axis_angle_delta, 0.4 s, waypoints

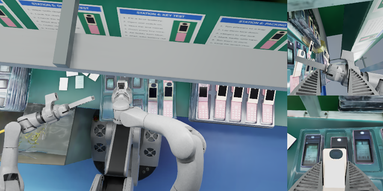R 563 5 72, 45 11 -89, 12 -99 -6, 51. L 477 145 202, 45 -89 4, -17 -4 98, 62. Camera 346 -137 1328, 15 2 -99, 9 -100 0

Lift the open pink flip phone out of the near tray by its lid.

right position: 1.3 -2.4 6.0; rotation: 1.00 -0.09 -0.03 23.2; gripper: 4.3
left position: -0.1 -0.1 -0.1; rotation: -0.93 0.32 -0.17 0.2; gripper: 6.2
